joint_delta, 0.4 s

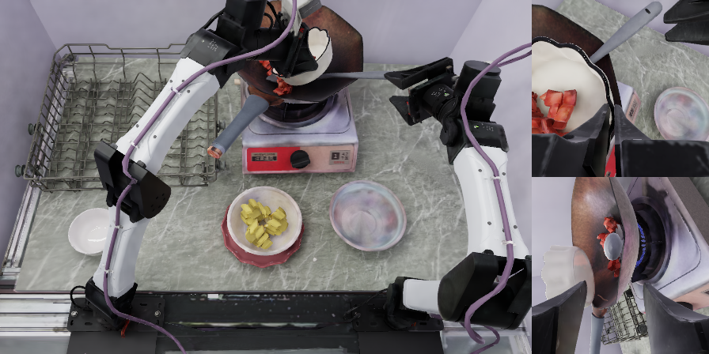R joints -8 75 70 -22 -20 63, 399 -273 305, 89 22 -41, -31 -38 -87, 53. L joints -35 125 140 -39 33 2, 424 -97 342, 33 -88 -33, -90 -40 18, 6. Camera -179 23 956, 48 -4 -87, -1 -100 4

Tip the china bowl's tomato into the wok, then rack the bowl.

R500500500500500500501 L526542468648600395494
